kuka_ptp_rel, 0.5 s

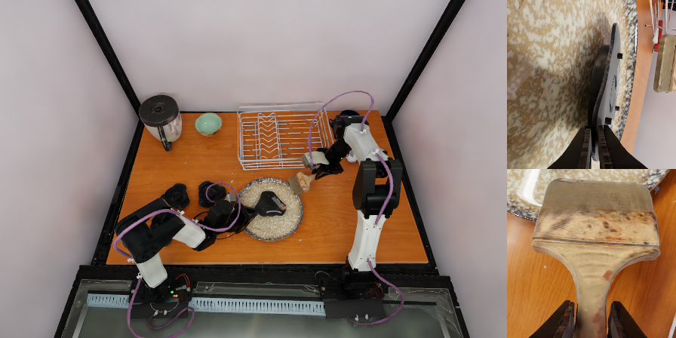R joints -1 119 101 -80 -24 -106, 367 -232 104, -14 41 -90, 96 26 -3, 18. L joints -48 101 24 49 9 -84, 252 -5 40, 48 -75 -46, 24 -39 89, 4. Camera -155 -12 967, 54 1 -84, -1 -100 -2

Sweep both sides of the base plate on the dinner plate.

R: GRIP(0.0)
L: PTP_REL {A1 0.29, A2 -0.35, A3 0.12, A4 -0.67, A5 0.79, A6 0.01}
L: GRIP(0.8)
